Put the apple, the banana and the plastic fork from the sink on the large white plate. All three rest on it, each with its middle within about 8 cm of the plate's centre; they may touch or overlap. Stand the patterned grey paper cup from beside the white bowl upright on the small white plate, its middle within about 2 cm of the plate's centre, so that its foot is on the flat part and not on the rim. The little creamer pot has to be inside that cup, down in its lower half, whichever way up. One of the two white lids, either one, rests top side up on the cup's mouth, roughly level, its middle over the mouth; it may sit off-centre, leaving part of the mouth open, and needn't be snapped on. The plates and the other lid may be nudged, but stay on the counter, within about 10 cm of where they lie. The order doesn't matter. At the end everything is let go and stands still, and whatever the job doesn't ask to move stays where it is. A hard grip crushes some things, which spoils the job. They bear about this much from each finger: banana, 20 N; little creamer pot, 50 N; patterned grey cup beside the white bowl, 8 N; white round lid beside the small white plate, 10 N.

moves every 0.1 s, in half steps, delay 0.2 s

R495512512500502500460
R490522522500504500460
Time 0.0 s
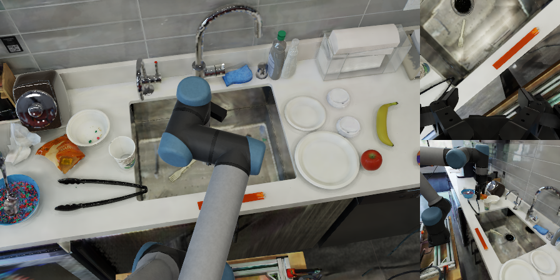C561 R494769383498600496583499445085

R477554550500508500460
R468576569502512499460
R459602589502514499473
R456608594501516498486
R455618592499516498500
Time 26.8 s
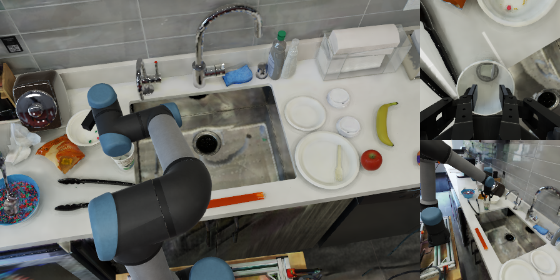C561 R433810412501600499540500592032

R534482488518500543500
R549484482524500556500
R557498480529500567540
R553510481532500570540
R536542488533500572540
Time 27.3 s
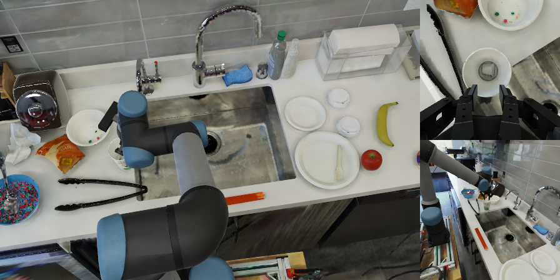C561 R439806409473596511540501592033

R523562493532502570539
R506580500529502565528
R502580501525502559516
R499562502518500543505
R500542500512500528500
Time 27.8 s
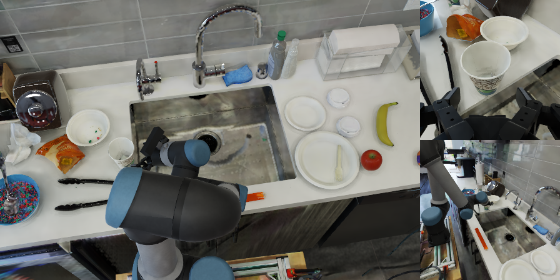C561 R445820407426559532540500592085

R501518502505500511500
R502508501
hold
hold
hold
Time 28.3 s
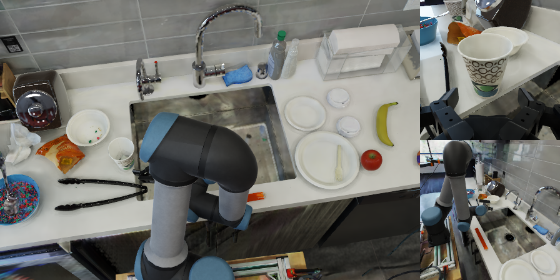C561 R444825407419547535540501592085

R490502503
R480506504
R455512511
R440514517
R439510519
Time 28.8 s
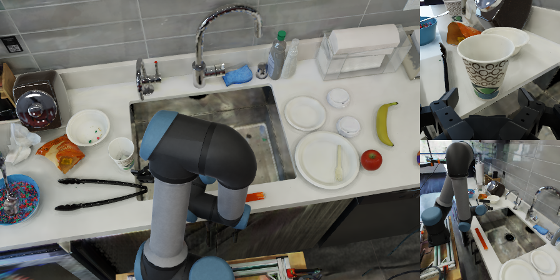C561 R441826408419547535540500592085

R453506517
R466502514
R472502512
R483500507
R492502502
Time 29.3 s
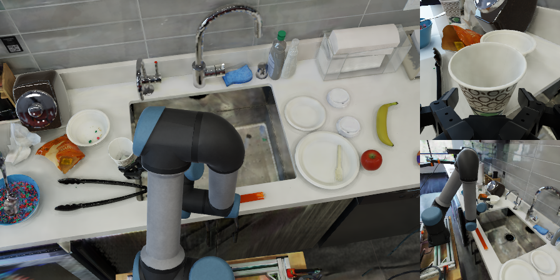C561 R431827412419547535540500592085

hold
hold
hold
hold
R500500500500500500487
R500500500500500500487
